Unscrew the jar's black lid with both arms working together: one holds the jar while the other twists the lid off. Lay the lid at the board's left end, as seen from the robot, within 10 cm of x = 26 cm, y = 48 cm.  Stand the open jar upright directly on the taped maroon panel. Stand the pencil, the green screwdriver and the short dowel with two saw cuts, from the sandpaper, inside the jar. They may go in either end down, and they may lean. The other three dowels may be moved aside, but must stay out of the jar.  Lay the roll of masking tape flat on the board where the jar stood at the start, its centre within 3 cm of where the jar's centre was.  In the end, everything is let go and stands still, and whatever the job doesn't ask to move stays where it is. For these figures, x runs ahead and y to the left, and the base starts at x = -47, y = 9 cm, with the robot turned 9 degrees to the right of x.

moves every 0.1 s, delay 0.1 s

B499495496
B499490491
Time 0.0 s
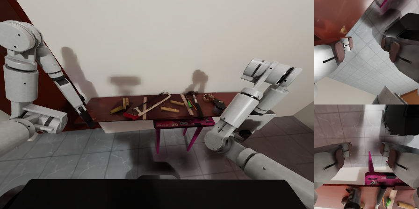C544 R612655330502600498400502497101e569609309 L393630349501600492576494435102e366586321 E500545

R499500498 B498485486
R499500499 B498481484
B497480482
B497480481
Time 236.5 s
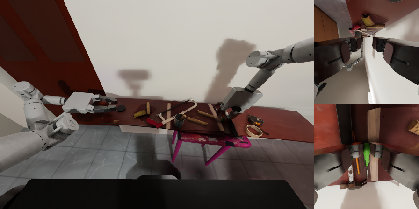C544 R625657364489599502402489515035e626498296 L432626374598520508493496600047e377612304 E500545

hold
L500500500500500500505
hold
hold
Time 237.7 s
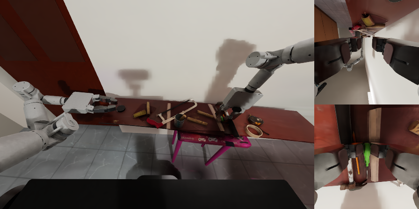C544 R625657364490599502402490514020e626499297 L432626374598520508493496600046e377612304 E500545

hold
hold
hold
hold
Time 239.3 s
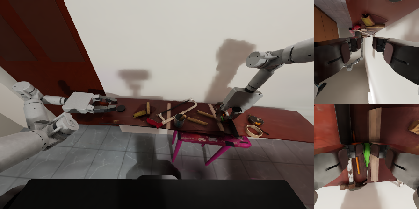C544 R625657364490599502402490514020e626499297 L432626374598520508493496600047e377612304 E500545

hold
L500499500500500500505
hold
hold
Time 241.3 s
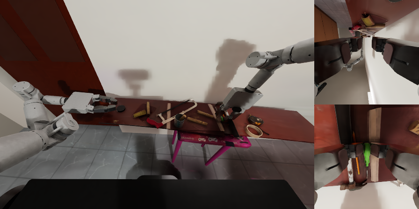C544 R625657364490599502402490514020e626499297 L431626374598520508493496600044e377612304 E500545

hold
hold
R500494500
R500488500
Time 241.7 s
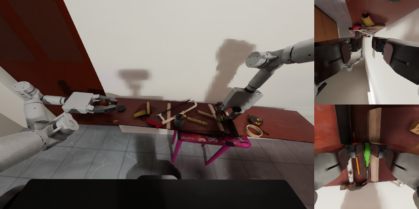C544 R625657364490599501402490514020e626498296 L431626374598520508493496600046e377612304 E500545

R500486500
R500485501
R500491501 L500500500500500500505
R500491501
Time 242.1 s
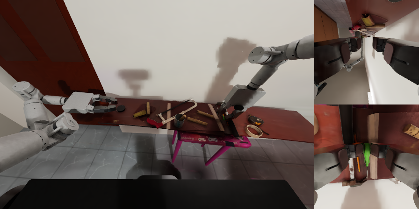C544 R625652363490599501402490514020e626496294 L431626374598520508493496600046e377612304 E500545

R500488500
R499485500 L500500500500500500506
R499485500
R500491501
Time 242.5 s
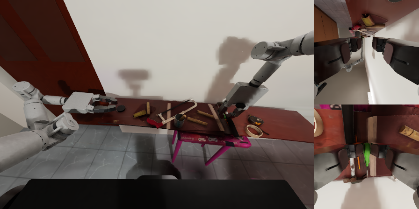C544 R625647363490599501402490514020e626495293 L431626374598520508493496600044e377612304 E500545

R500498501 L500500500500500500505
hold
hold
L500500500500500500505
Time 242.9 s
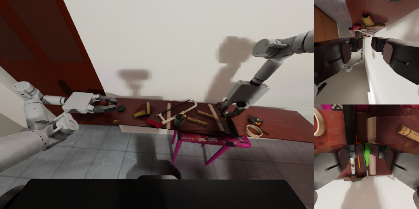C544 R625646364490599501402490514020e626494292 L431626374598520508493496600044e377612304 E500545

hold
hold
L500500500500500500505
hold
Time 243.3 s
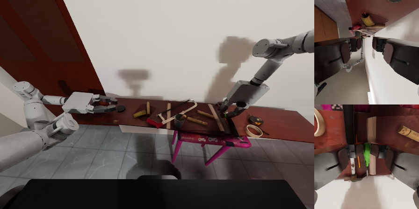C544 R625646364490599501402490514020e626494292 L431626374598520508493496600047e377612304 E500545

hold
hold
hold
hold
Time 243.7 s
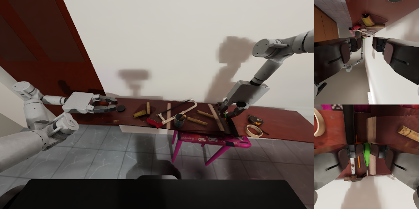C544 R625646364490599501402490514020e626494292 L431626374598520508493496600045e377612304 E500545

hold
hold
hold
hold
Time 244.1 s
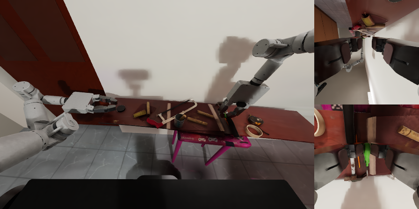C544 R625646364490599501402490514020e626494292 L431626374598520508493496600043e377612304 E500545

hold
hold
hold
L500500500500500500505
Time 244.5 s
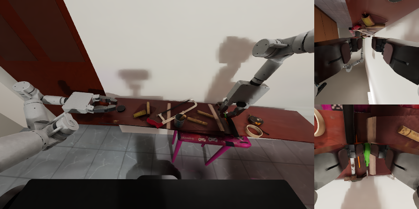C544 R625646364490599501402490514020e626494292 L431626374598520508493496600045e377612304 E500545

hold
hold
L500500500500500500506
hold
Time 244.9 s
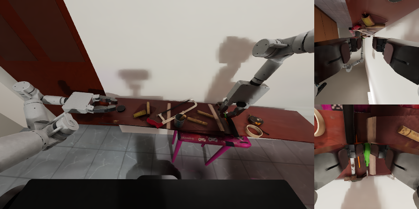C544 R625646364490599501402490514020e626494292 L431626374598520508493496600047e377612304 E500545

hold
L500500500500500500505
hold
hold
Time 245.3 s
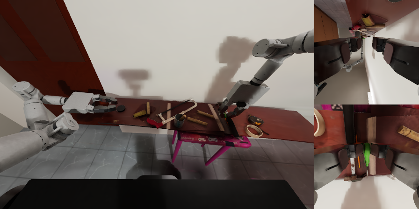C544 R625646364490599501402490514020e626494292 L431626374598520508493496600044e377612304 E500545

hold
hold
hold
hold
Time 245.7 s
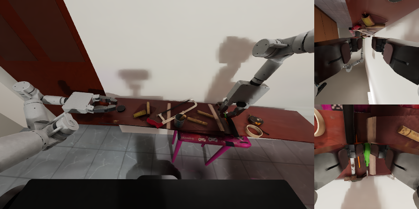C544 R625646364490599501402490514020e626494292 L431626374598520508493496600043e377612304 E500545

hold
hold
hold
L500499500500500500506
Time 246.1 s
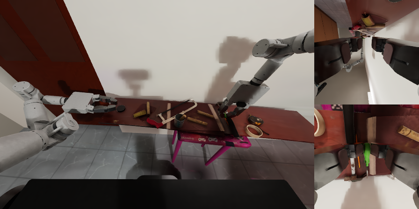C544 R625646364490599501402490514020e626494292 L431626374598520508493496600045e377612304 E500545

hold
hold
L500500500500500500505
hold
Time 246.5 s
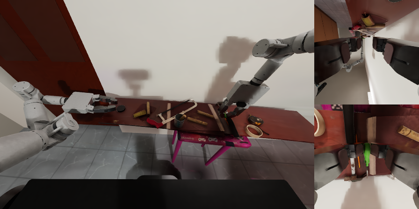C544 R625646364490599501402490514020e626494292 L431626374598520508493496600048e377612304 E500545

hold
L500500500500500500506
hold
hold
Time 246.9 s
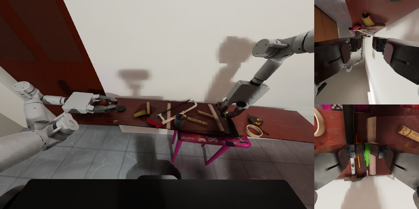C544 R625646364490599501402490514020e626494292 L431626374598520508493496600044e377612304 E500545

L500500500500500500505
hold
hold
L500500500500500500505
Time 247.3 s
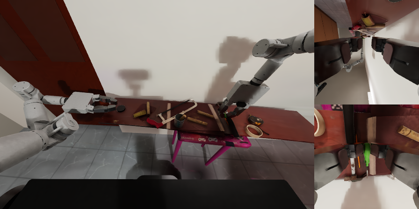C544 R625646364490599501402490514020e626494292 L431626374598520508493496600044e377612304 E500545

hold
hold
hold
hold
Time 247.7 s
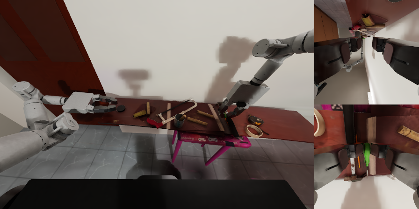C544 R625646364490599501402490514020e626494292 L431626374598520508493496600047e377612304 E500545

hold
hold
hold
hold
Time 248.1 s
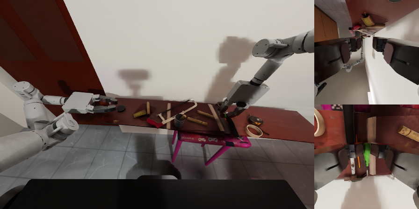C544 R625646364490599501402490514020e626494292 L431626374598520508493496600045e377612304 E500545

hold
R490495495499505505500e508499496
R463481484496518517500e531498484
R431457478492532532500e557498468
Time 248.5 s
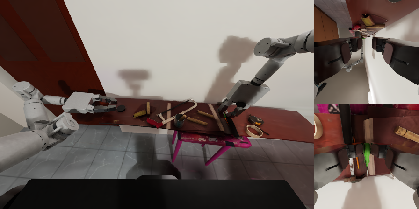C544 R621644362483599501404484522020e630494290 L431626374598520508493496600043e377612304 E500545

R410425479489536543500e571503456
R411398484488532547500e572509450
R430393488489523542500e560514454
R460422493493512527500e538512469 L500499500500500500505
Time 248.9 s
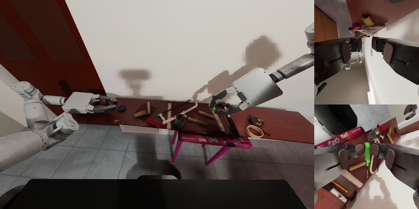C544 R589617354436577505442448563020e653495275 L432626374598520508493496600043e377612304 E500545

R486467498498504511500e515506487
R498493500
L500500500500500500505
hold
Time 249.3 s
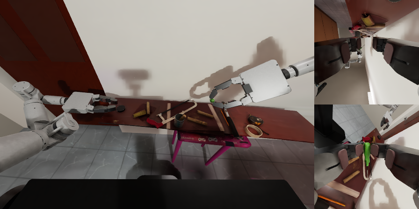C544 R579597352420560508463441572020e662498267 L431626374598520508493496600046e377612304 E500545

hold
L500500500500500500506
hold
hold
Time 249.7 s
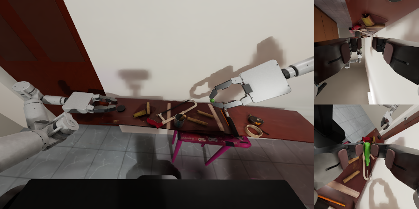C544 R579597352420560508463441572020e662498267 L432626374598520508493496600044e377612304 E500545

L500500500500500500506
hold
hold
R486501501496502504500e500504506 L500500500500500500505
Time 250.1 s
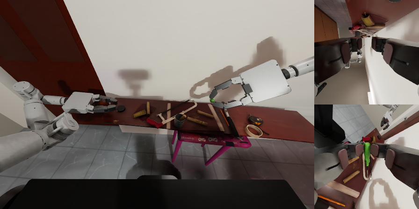C544 R579597352420560508463441572020e663499268 L432626374598520508493496600045e377612304 E500545

R454502502484508513500e503518523
R422500504470513524500e506536539
R411496509461517531500e508550547
R421493515457518531500e508556543
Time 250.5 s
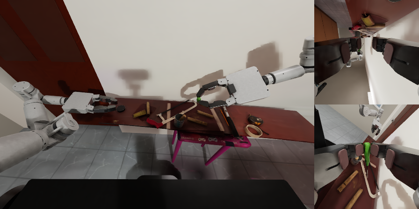C544 R556596354408540506488459591020e664508278 L431626374598520508493496600047e377612304 E500545

R443494517461515526500e507552533
R468497513474510517500e504536519
R489500505489504507500e502515508
hold
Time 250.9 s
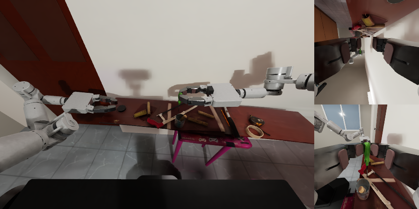C544 R535594360402513512512505599020e666525290 L431626374598520508493496600045e377612304 E500545

hold
hold
hold
hold
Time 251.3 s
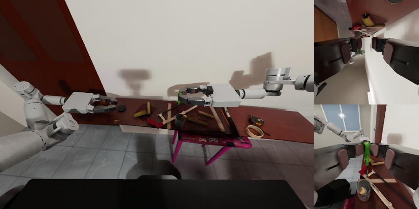C544 R535594360401513512513506599020e666526290 L431626374598520508493496600043e377612304 E500545

L500500500500500500505
hold
hold
L500500500500500500505
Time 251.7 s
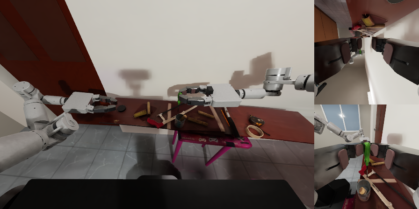C544 R535594360401513512513506599020e666526290 L431626374598520508493496600045e377612304 E500545

hold
hold
L500500500500500500506
hold
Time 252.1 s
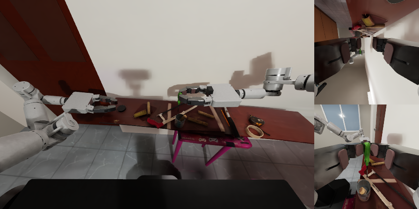C544 R535594360401513512513506599020e666526290 L431626374598520508493496600047e377612304 E500545

hold
L500500500500500500506
hold
hold
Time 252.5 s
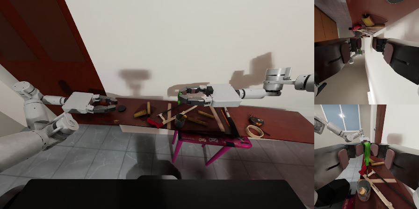C544 R535594360401513512513506599020e666526290 L431626374598520508493496600044e377612304 E500545

L500500500500500500505
hold
hold
L500500500500500500506
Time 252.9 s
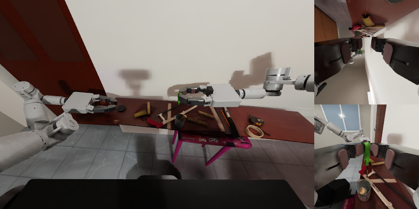C544 R535594360401513512513506599020e666526290 L431626374598520508493496600044e377612304 E500545

hold
hold
L500500500500500500505
hold
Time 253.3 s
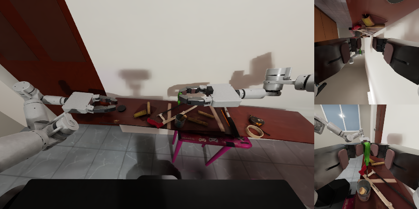C544 R535594360401513512513506599020e666526290 L431626374598520508493496600047e377612304 E500545

hold
L500499500500500500505
hold
hold
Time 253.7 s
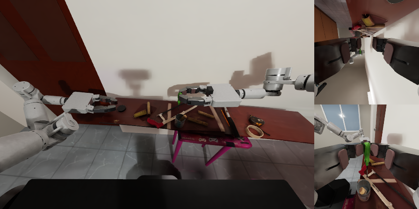C544 R535594360401513512513506599020e666526290 L431626374598520508493496600047e377612304 E500545

hold
hold
hold
hold
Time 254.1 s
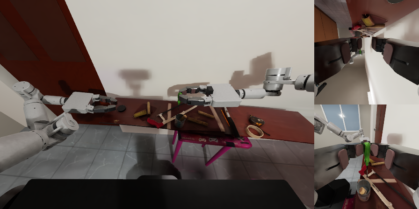C544 R535594360401513512513506599020e666526290 L431626374598520508493496600044e377612304 E500545

hold
hold
hold
hold
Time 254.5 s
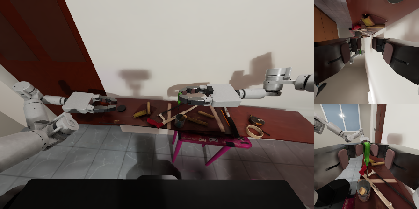C544 R535594360401513512513506599020e666526290 L431626374598520508493496600046e377612304 E500545

hold
hold
hold
hold
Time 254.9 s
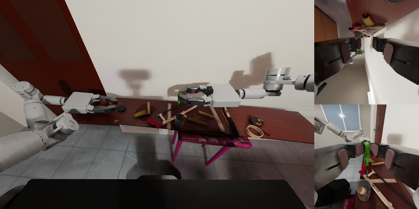C544 R535594360401513512513506599020e666526290 L431626374598520508493496600046e377612304 E500545

hold
hold
hold
hold
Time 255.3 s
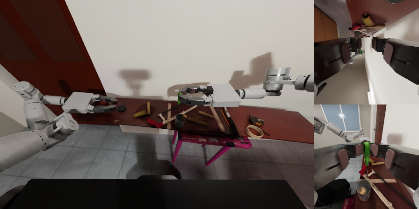C544 R535594360401513512513506599020e666526290 L431626374598520508493496600044e377612304 E500545

L500500500500500500505
hold
hold
L500500500500500500506
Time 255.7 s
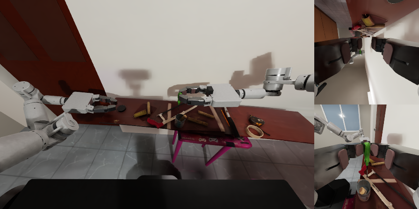C544 R535594360401513512513506599020e666526290 L431626374598520508493496600041e377612304 E500545

hold
hold
L500500500500500500505
hold
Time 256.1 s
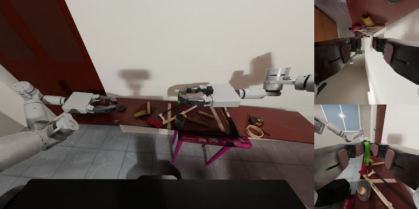C544 R535594360401513512513506599020e666526290 L431626374598520508493496600047e377612304 E500545

hold
L500500500500500500505
hold
hold
